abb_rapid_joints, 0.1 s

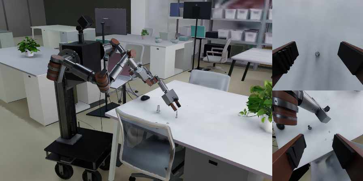R joints -19 72 42 -93 53 90 23, 526 -50 320, 43 44 -79, 72 -70 1, 49. L joints -141 -99 145 -41 -6 55 -54, 741 74 93, 63 -12 -77, -20 -98 0, 72. Camera 1027 -1680 875, -32 88 -34, 94 34 0
T_ROB_R: MoveAbsJ [-18.7,72.0,42.4,-93.1,53.4,89.6,23.0], vmax, fine, tool0;
T_ROB_R: g_MoveTo 48.8;
T_ROB_L: MoveAbsJ [-141.4,-98.9,145.5,-41.1,-5.8,54.5,-54.1], vmax, fine, tool0;
T_ROB_L: g_MoveTo 72.0;

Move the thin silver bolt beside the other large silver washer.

T_ROB_R: MoveAbsJ [-19.0,72.1,42.2,-93.1,53.2,89.3,22.9], vmax, fine, tool0;
T_ROB_R: g_MoveTo 47.7;
T_ROB_L: MoveAbsJ [-140.9,-99.2,145.8,-39.7,-5.2,52.9,-54.8], vmax, fine, tool0;
T_ROB_L: g_MoveTo 56.2;
